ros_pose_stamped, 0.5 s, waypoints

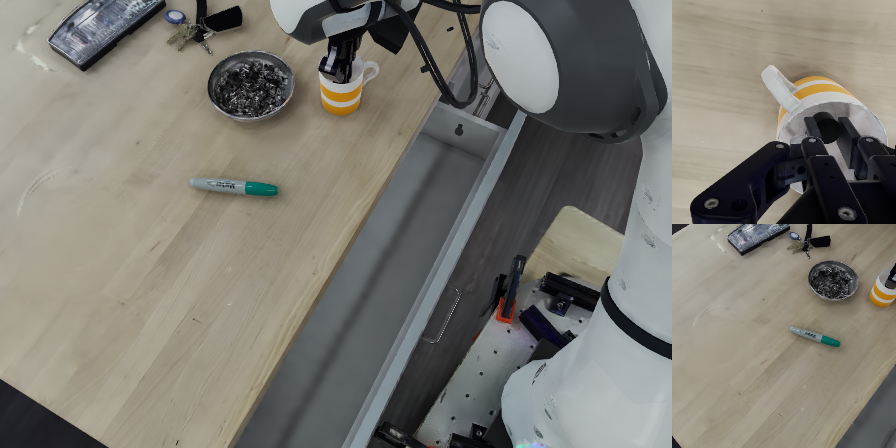R 531 -237 64, 1 0 -100, -24 97 0, 20. Camera 153 297 819, 27 -37 -89, -81 -59 0
pose: {position: {x: 0.5308, y: -0.2374, z: 0.0643}, orientation: {x: -0.123, y: 0.992, z: -0.001, w: 0.004}}
gripper: {position: 0.0200}

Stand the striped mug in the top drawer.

pose: {position: {x: 0.5347, y: -0.2386, z: 0.1247}, orientation: {x: -0.127, y: 0.992, z: 0.000, w: 0.000}}
gripper: {position: 0.0350}
